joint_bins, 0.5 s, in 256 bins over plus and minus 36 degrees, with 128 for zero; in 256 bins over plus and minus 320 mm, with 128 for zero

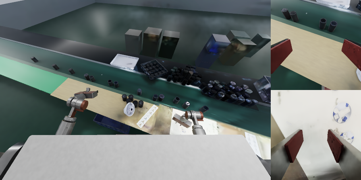R joints 96 -81 -84 -74 0 78 31, 320 -457 39, 4 -16 -99, -61 -78 10, 41. L joints -84 -88 105 -114 12 62 -18, 556 421 294, 74 1 -68, 3 -100 2, 84. Torso joints 272. Base. Camera 62 2 1005, 59 0 -81, 0 -100 0

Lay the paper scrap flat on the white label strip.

147 142 105 152 161 126 36 122 128 128 128 128 128 128 128 255 128 128 128 128
